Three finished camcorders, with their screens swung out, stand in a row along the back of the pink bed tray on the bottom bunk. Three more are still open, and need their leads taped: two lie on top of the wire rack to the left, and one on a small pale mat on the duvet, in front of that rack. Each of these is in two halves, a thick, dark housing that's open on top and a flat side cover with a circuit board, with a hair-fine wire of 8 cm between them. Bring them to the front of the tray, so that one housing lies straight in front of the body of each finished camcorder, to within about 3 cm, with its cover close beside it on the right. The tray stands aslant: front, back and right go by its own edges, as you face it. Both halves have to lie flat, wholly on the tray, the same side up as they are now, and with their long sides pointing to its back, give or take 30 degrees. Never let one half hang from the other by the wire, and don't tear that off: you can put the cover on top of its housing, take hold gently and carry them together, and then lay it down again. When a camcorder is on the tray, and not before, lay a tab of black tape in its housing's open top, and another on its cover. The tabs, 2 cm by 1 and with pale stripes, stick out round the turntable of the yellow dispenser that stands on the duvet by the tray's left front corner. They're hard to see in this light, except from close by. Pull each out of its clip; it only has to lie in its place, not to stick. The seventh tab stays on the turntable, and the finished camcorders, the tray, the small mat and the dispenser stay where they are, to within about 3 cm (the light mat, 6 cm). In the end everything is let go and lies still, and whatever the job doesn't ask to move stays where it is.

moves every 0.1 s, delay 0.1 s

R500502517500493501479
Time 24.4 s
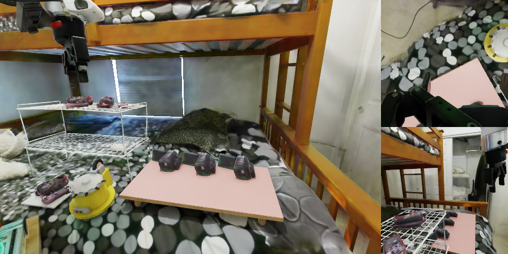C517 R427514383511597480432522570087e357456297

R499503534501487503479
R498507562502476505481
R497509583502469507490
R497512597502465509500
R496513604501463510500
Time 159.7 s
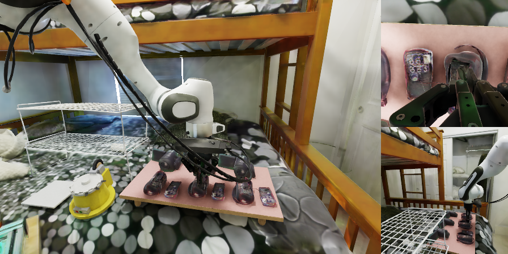C517 R508598401499600499402500520019e422466356

R504502501501499500506
R502503501
R501502501
hold
hold
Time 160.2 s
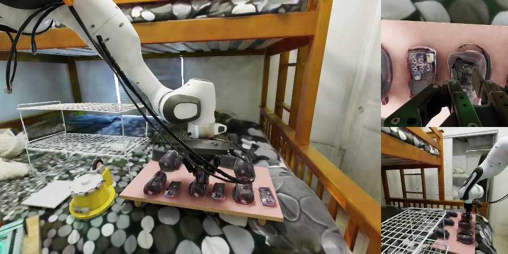C517 R509599401499600500402500519022e422466356

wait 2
R498484499
R497469497
R488458496500497500500
R478450492499494500500
R453457488499484500500
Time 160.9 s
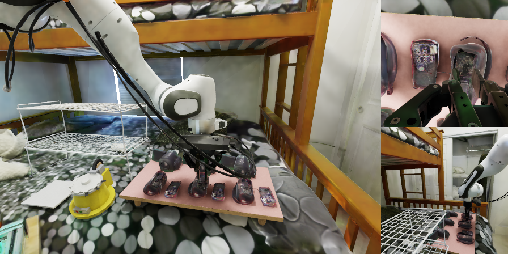C517 R509590404502600502401501515022e418463351

R429467484499476500500
R406480482499469500500
R395488482500465500500
R391492482501463499512
R391492482502462498512
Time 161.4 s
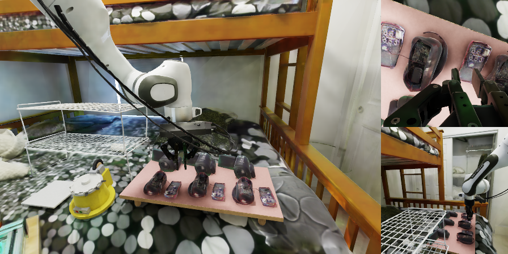C517 R481585402501600501403501477029e407453338

R392492481503462497510
R393492481504462497500
R394496482504462497500
R396500483504461498500
R400510484504461498500
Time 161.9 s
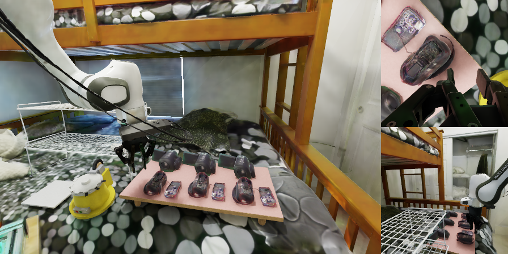C517 R447585401501600504421504438034e396448323

R404518485504462497500
R421522485503467497500
R436522486503473498500
R461514488502482499500
R479507491501490499500
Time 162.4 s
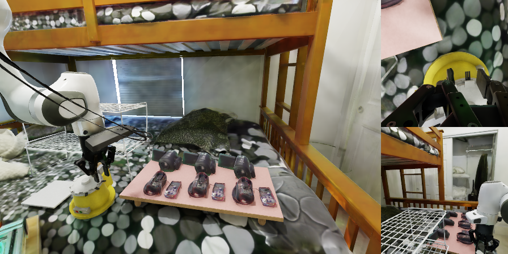C517 R419593399500600508450507413034e391447315

R491501493501495499500
R495499495501497499500
R495499494
R495499494
R495499494
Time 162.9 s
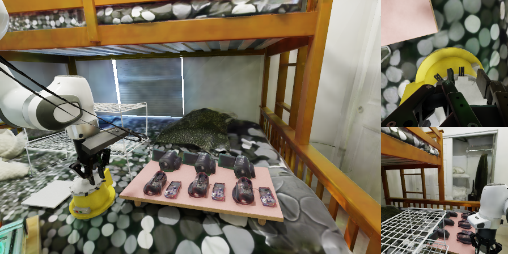C517 R418594398501600508454508411034e391447314

R496498496
R498498498
R499498499
hold
hold
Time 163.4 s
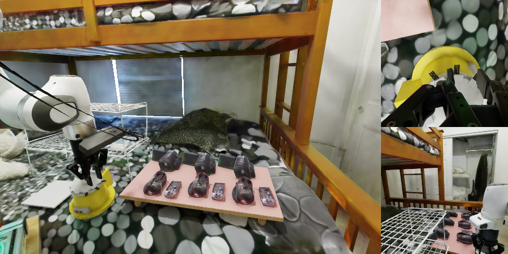C517 R417593397501600509455509411034e391447312

hold
hold
hold
R502509502499499500492
R504516504499497500492
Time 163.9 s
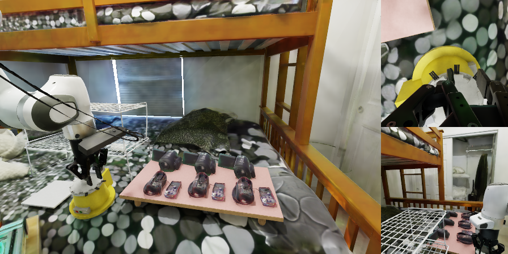C517 R417593397501600510454509411029e392447314

R505521505499496500494
R505525505499496500500
R505524505499496500500
R505523506499497500500
R504521506
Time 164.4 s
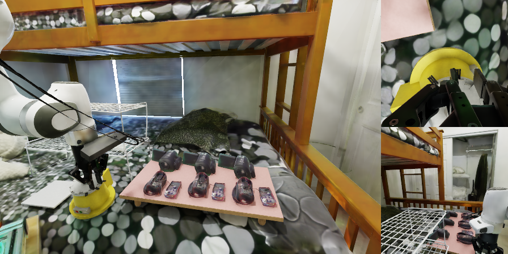C517 R417599397501600510456509411026e394448320

R504519507
R504515507
R505511506
R505507506
R506505505
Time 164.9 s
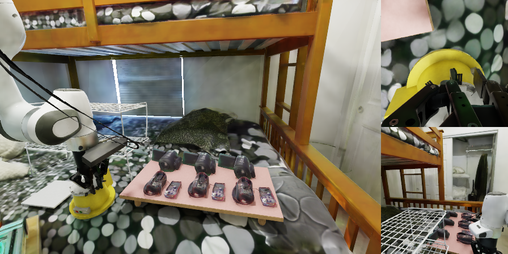C517 R416603398501600509457509410026e395448326

R505504505
R505504504
R504504504499499500474
R503503502499499500474
R501502501499499500476
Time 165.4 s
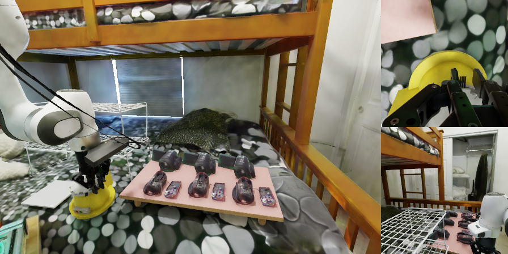C517 R418603399500600509457508410014e395448328

R500501501500500500486
R503500498500500500493
R508499495500500500493
R511497493500500500493
R512496491
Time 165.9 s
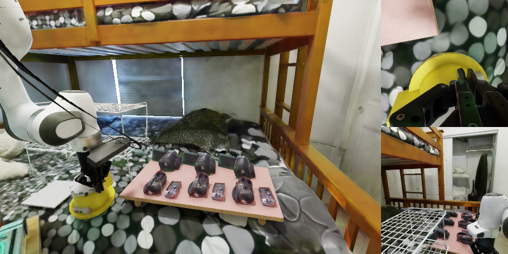C517 R419604398501600509458508410007e395449329

R510487493496500501493
R507478495494500502493
R505478496494500502493
R503480496496500501493
R501485494
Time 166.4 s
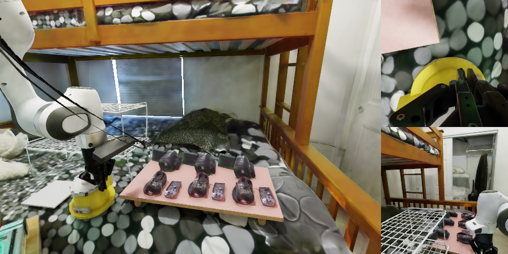C517 R422601399499600505458504410007e395448327

R500490492
R500492491
R500493491
R500493494
R499494496
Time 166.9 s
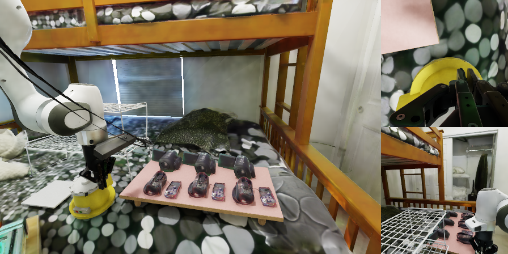C517 R422599397499600503458502409008e395448324

R498497497
R497499498
R498501498
R499502499
R500502500
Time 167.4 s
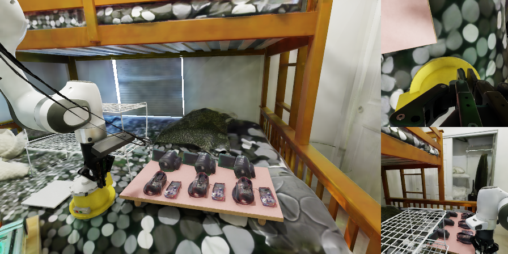C517 R422598397499600503457502410008e394448321

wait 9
R508486501500502500493
R515471500500503500493
R532461503500505500493
R545454505500506500493
R562466507500507500493
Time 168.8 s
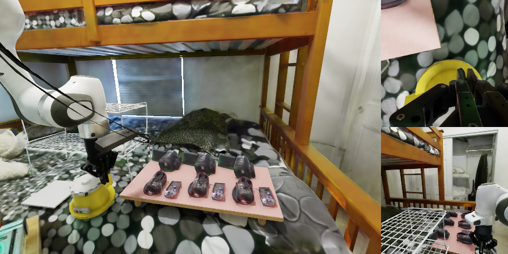C517 R428591398499600503454502411008e395448319

R575481507499507501493
R585495506498507501493
R591505507497507501493
R594510510496507502493
R595512512495506502493
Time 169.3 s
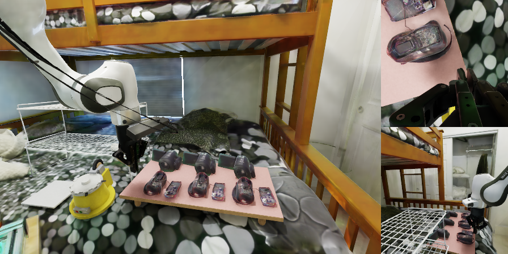C517 R458585400501600505443505418007e399449324

R597512514495506501493
R597512516496506501493
R597512516496506502493
R597511516497506502493
R598510516497506502493
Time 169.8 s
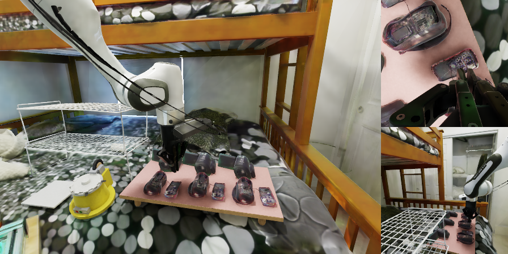C517 R496587402502600502433502426007e412458346

R597509518498506502493
R586514518498505502493
R576519518499504503493
R554530517500502503493
R538538516501500503493
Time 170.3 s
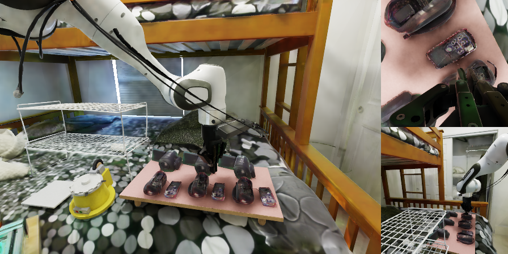C517 R525592403503600499427501432007e425471360

R520541514501498503493
R509540513501498503493
R504532512502498502493
R502525512503498501493
R503514511504498501493
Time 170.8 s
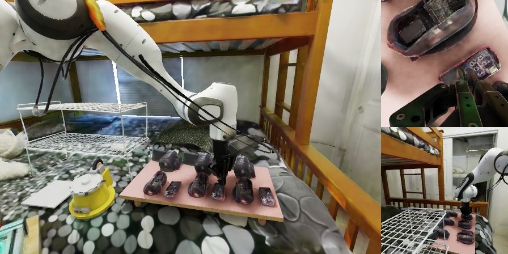C517 R528604404500600496426498432007e431480364

R503507511504498500493
R504502511504498500493
R504501511504497500493
R503501510504497500515
R503501510504498500515
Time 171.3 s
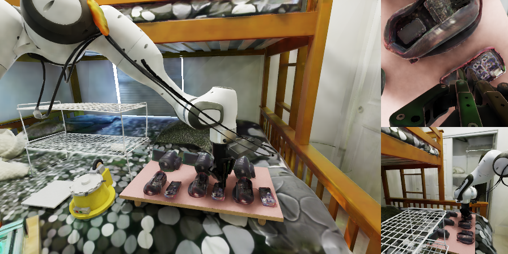C517 R528605404500600497427498432007e432481365

R502501508503498500515
R502502505501499500506
R501502503
R501502501
hold
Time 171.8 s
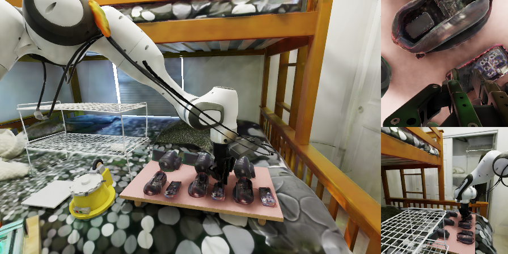C517 R528606406500600499428500431023e433482365

hold
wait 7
R497484498
R496469497
R487457495
R478449491499501501500
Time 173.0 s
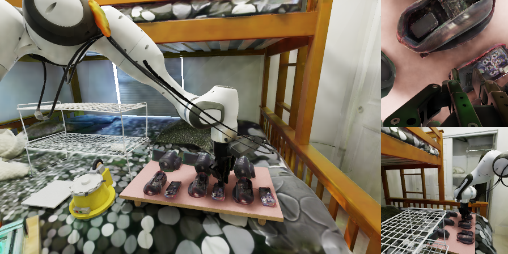C517 R530600408502600501428502431023e430478363

R452455485498503502500
R428465480497505502500
R406477477497506503500
R394483476497507502500
R390487475498507501512
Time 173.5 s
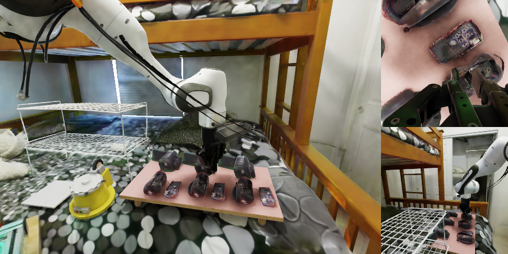C517 R512591406499600500425499434023e421467356

R389487474499507500512
R390487473500507500510
R391486473501507500500
R392486474501507500500
R393486475501507500500
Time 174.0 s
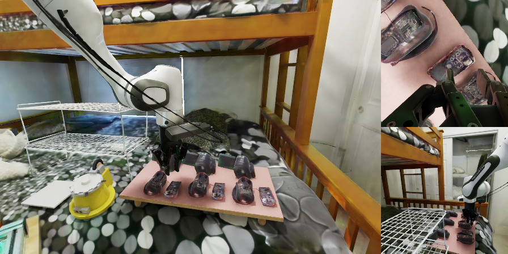C517 R472588400498600496420496441035e405453337

R393487477502507500500
R394487478502507499500
R395493478503507499500
R397498478502507499500
R401511479502506499500
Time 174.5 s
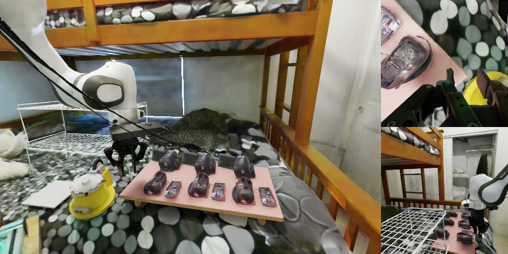C517 R439586396497600496415495447035e396448319

R407522479502506499500
R424526481502506498500
R438526483501505499500
R461517488501504499500
R478509492501503500500
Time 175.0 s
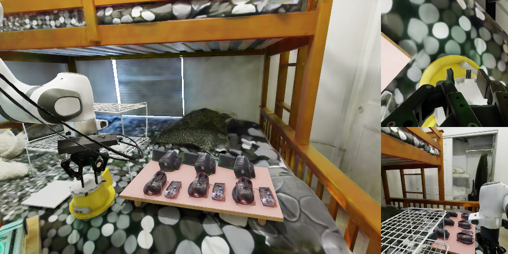C517 R412594391498600497413496451035e391447312

R490503495
R494501496
R494501497
R494501496
R494501496
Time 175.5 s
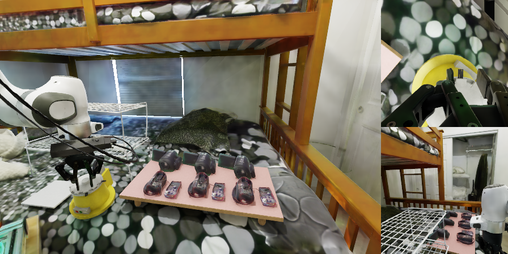C517 R411595390498600497412497452035e391447312

R495500497
R496499498
R498498499
hold
hold
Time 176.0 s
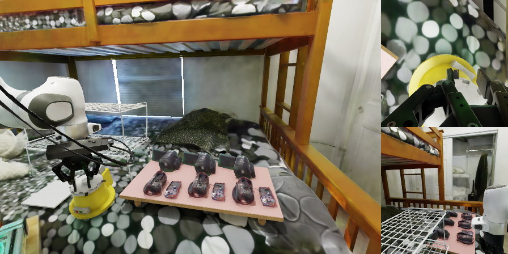C517 R409595390498600498412497453035e391447311

hold
hold
hold
hold
R501508501500500500492
R502516502500500500492
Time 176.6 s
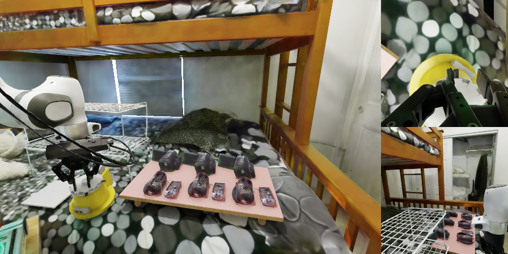C517 R410595390497600498412497453033e391447311

R502521503500500500494
R503525503
R503524504
R503523504
R502521505
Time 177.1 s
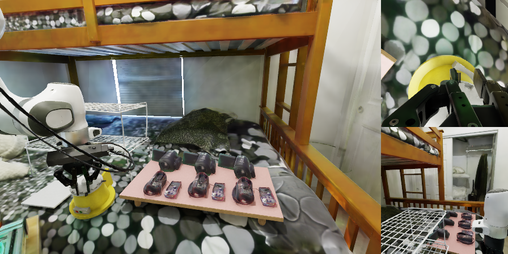C517 R409600390497600500411497454026e392447317

R503520506
R503515506
R504511506
R505508506
R505506506
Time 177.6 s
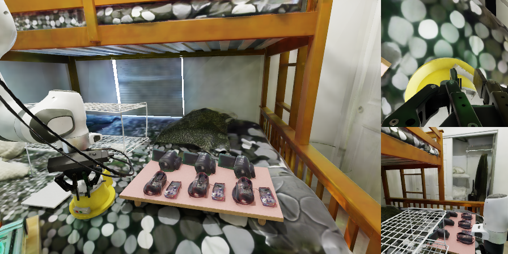C517 R409604390497600499411497455026e393448324

R505505505
R504504504
R502503502499499499474
R501502501499499500474
R500500500500499500476
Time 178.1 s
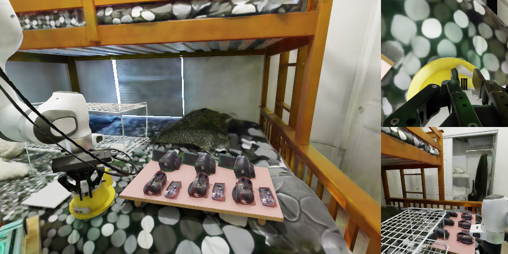C517 R410605392497600498412497453011e394448327

R499499500500500500486
R501499495500500500493
R503499491500500500493
R505498487500500500493
R506498483499500500493
R506488484496500501493
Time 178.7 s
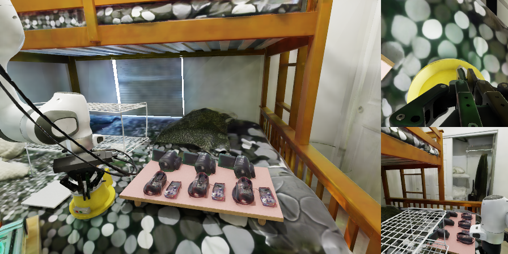C517 R411606391497600498412496453008e394448327

R505478487494500502493
R504477490495499501493
R504480494497499500493
R504486493
R504491491
